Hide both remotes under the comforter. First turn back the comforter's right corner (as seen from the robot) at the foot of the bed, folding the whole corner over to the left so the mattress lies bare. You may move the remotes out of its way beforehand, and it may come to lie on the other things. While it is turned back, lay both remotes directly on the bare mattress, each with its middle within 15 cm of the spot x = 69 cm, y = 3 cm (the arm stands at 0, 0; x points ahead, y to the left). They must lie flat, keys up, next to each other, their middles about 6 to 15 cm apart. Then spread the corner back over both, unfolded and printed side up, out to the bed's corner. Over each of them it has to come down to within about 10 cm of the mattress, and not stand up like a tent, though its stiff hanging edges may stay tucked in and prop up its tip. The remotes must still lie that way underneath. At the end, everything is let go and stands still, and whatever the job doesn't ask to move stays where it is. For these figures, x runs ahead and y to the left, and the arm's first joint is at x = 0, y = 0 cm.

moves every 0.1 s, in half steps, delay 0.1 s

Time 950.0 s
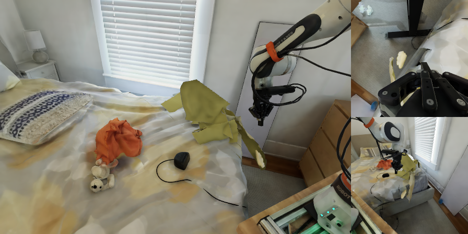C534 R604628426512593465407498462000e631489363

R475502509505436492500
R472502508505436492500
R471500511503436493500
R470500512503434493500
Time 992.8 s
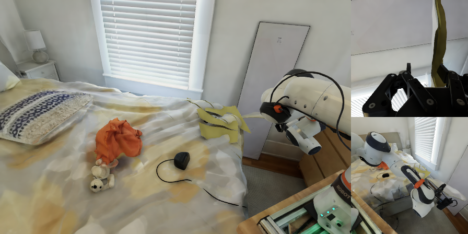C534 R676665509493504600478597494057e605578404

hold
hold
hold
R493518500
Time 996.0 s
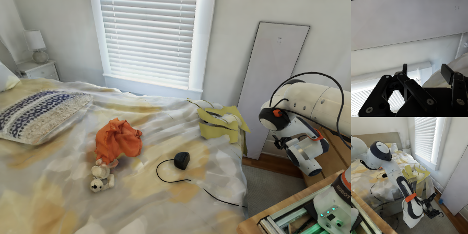C534 R672683489492504600478597495070e606586402

R503504498
R500504500
R497502502
R498500504
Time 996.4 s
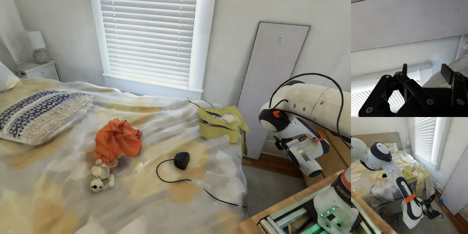C534 R673684488493504600479598495070e606587402

R500500504
R502500503
R502500503
Re506496506
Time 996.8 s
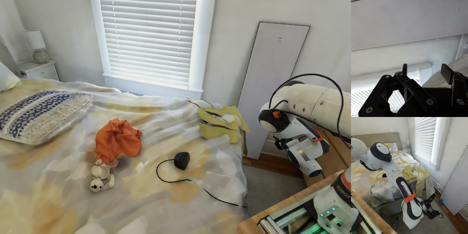C534 R672684489492504600479598495070e606587401

hold
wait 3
R500460500500500486500
R497416499501500471500
R494378499501500460505
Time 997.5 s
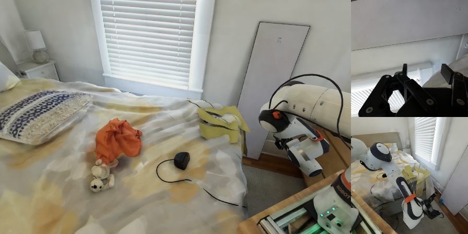C534 R673682489492503600481598496070e605587401

R487352494501502452505
R481344488500502451506e398412458
R479346482499504449500e396414447
R483348480499506449500
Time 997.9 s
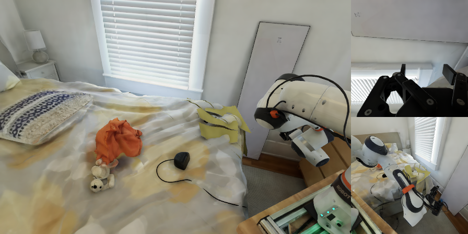C534 R672663491489502599502600499077e596580398

R486350478500508448500
R491352478500508448505
R491354478501508450505e420442429
R492356479500506451506e426450426
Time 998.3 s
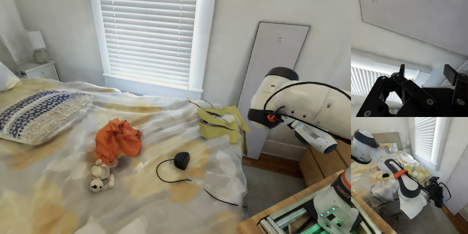C534 R670641491489502599527596501081e584573390

R490356480500506451500
R488358481499504449505
R488358481500504448500
R494402483500504462500
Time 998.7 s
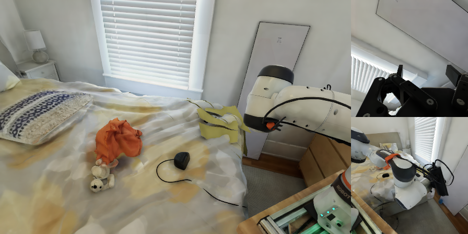C534 R669619491490503599550587503087e575569381

R497446483500504477500
R500484486497504488500
R503500489497504492500
R501500494499504494500
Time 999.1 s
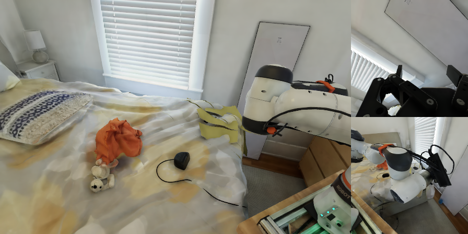C534 R668609489491503600559581503088e571568376

R500498496500504496500
R500498496
R497498495
R495496496
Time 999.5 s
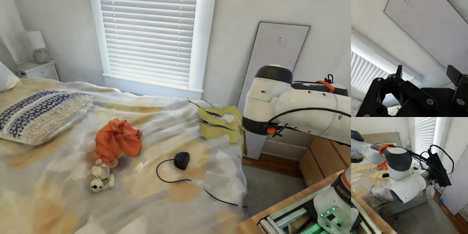C534 R669610489492504600561579502088e571568376

R496496498
R497496499
R500496500
R503496501
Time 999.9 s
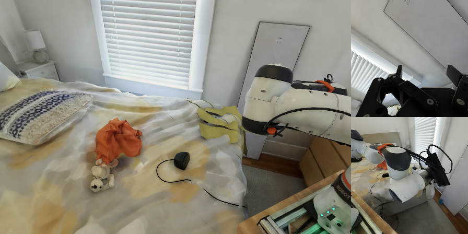C534 R668610488492504600561579502088e570567375

hold
hold
hold
hold
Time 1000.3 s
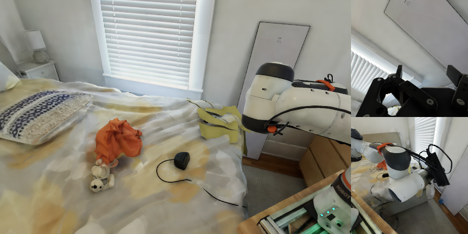C534 R668609488493504600561579502088e570566375

hold
R502500503e501500502
R502494503502502499500e501498502
R501486506506502499500e500496500
R501476509512504497500e500494500
R500466512518506496500e500490500
R501452513525508494500e500486500
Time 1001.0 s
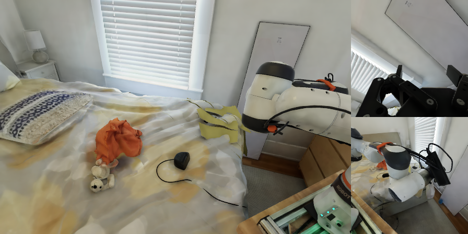C534 R669607489493502600562578503088e571565375

R502444515529512494500e499484498
R506436513533514493500e499480498
R507430512536518494500e499478498
R510426508541520493500e499474498
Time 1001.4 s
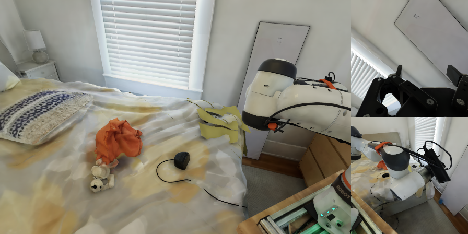C534 R670599490498489599566575509088e571563375

R514422503541524493500e501472497
R517422497543528494500e500470496
R521424489543534497500e500466496
R524428482544538499500e501464494
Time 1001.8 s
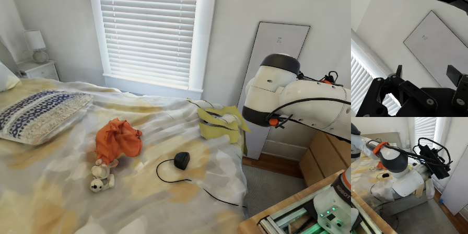C534 R673587490509469595571569516088e571559375

R526434474542542500500e501462494
R528440466542544502500e500460493
R532450457539548506500e502458492
R535460450537552510500e502456492
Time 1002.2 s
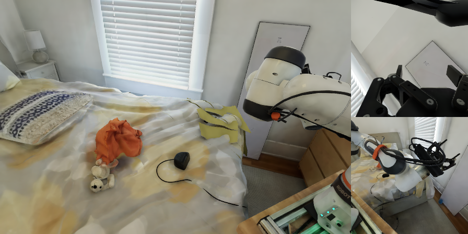C534 R679576486527450582576564514088e571554375

R538472443533556515500e504454491
R536486437531558519500e504454491
R534500434527560524500e505452490
R531518429522562528500e507452489
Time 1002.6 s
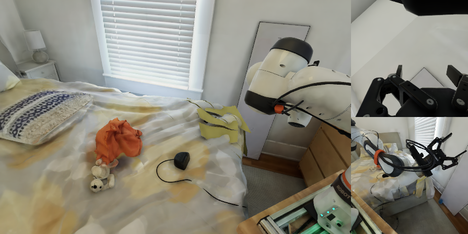C534 R687570478552440561575566502088e572547374

R525534427518562536500e507450489
R518550427514562541500e509450487
R510564430511560547500e511450488
R500580432507558552500e511450488
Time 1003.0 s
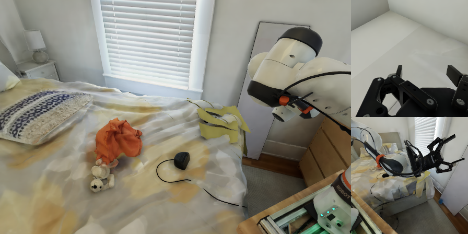C534 R693573467577447534561578484088e573541373

R487594437503554557500e514450489
R474604443500550561500e514452489
R459614450498544565500e516452488
R443620458496540569500e517452489
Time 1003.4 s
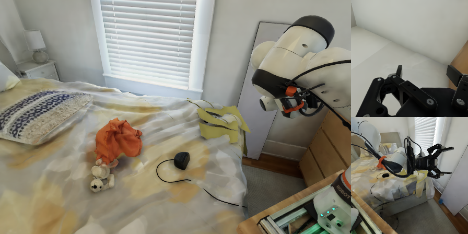C534 R694586458596472509530591470088e576534372

R428624467495536574500e519454488
R412624477494530577500e519454488
R397620486492524578500e519456488
R385616494494518577500e519458488
